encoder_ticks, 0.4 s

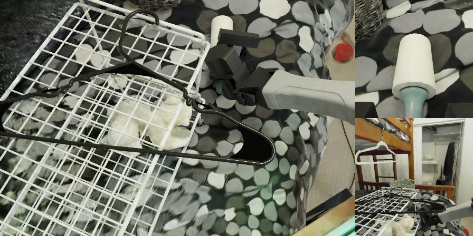R joints 24 143 108 -5 44 40, 596 156 325, 78 -41 -46, -53 -84 -14, 20. Camera 209 503 1074, 37 -20 -91, -48 -88 0
2320,3675,3272,1996,2551,2499,20

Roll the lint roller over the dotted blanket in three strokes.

2283,3616,3337,1885,2452,2569,0
